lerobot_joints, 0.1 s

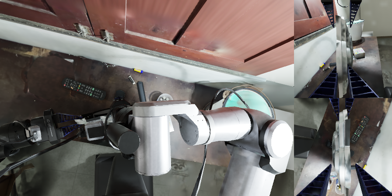R joints -95 -46 55 -117 -91 86 -98, 314 24 308, 11 32 -94, 96 20 18, 57. L joints -7 78 -33 -102 -7 -54 44, 301 154 242, 21 -97 -9, -97 -19 -17, 21. Camera 303 2 871, 13 -15 -98, -2 -99 15
{"right_j1.pos": -94.7, "right_j2.pos": -45.7, "right_j3.pos": 55.0, "right_j4.pos": -116.5, "right_j5.pos": -90.9, "right_j6.pos": 86.3, "right_j7.pos": -98.5, "right_grip.pos": 55, "left_j1.pos": -6.6, "left_j2.pos": 78.4, "left_j3.pos": -32.6, "left_j4.pos": -102.3, "left_j5.pos": -7.2, "left_j6.pos": -54.4, "left_j7.pos": 44.2, "left_grip.pos": 20}

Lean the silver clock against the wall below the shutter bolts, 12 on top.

{"right_j1.pos": -94.2, "right_j2.pos": -45.3, "right_j3.pos": 55.6, "right_j4.pos": -116.6, "right_j5.pos": -90.0, "right_j6.pos": 85.8, "right_j7.pos": -98.3, "right_grip.pos": 54, "left_j1.pos": -6.6, "left_j2.pos": 78.4, "left_j3.pos": -32.6, "left_j4.pos": -102.3, "left_j5.pos": -7.2, "left_j6.pos": -54.4, "left_j7.pos": 44.2, "left_grip.pos": 0}
